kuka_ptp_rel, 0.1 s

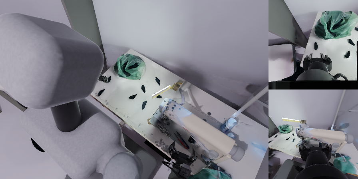R joints 43 -62 -107 138 41 -19 -18, 292 -330 227, 78 23 -58, 26 -96 -2, 89. L joints 38 -20 24 -110 -118 26 -60, 383 340 68, 29 9 -95, 28 -96 0, 45. Camera -26 -281 1159, 39 32 -86, 62 -79 -2

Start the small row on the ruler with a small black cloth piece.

L: PTP_REL {A1 -1.12, A2 -0.70, A3 -0.12, A4 1.42, A5 -0.83, A6 1.70, A7 -0.47}
L: GRIP(45.1)
